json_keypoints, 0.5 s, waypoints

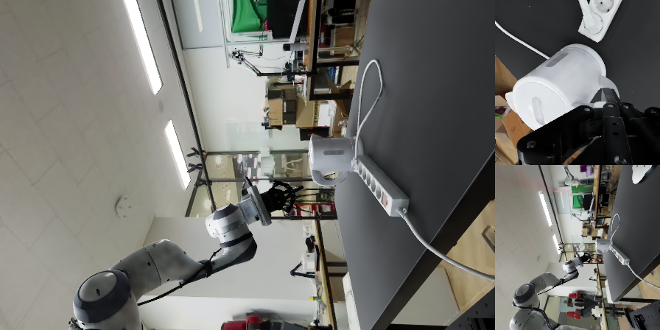R 641 163 228, 38 -16 -91, -65 66 -38, 0. Camera -25 -579 300, 73 68 11, 7 9 -99
{"arm": {"points": [596.0, 181.3, 337.1, 647.9, 156.0, 231.5, 634.9, 169.2, 223.8]}}

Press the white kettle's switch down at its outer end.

{"arm": {"points": [635.8, 219.6, 334.6, 696.7, 189.3, 235.3, 683.7, 201.6, 225.6]}}
